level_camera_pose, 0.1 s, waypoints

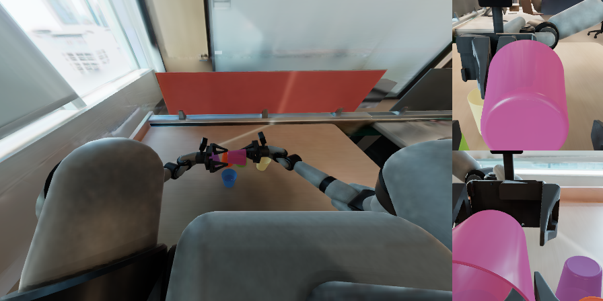R 66 450 422, -100 -1 -4, -4 -1 100, 5. L -4 449 387, 100 -4 0, 0 0 -100, 83. Base. Camera 628, 0 72 69, 100 0 0
R517613355400499496496499600005 L499612347600496500500500400083 B500500500

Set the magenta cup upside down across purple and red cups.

R515613355400500496496500600000 L500613347600498500500500400077
